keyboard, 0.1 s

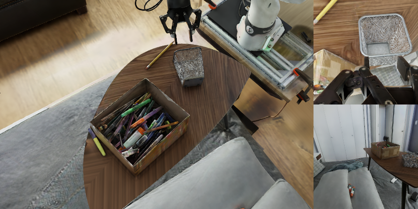R 100 951 739, 16 80 -58, 98 -7 17, 49. Camera 1075, 1 89 46, 100 -1 0

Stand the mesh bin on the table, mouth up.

> a4 f4 w2 k1 q1 x5
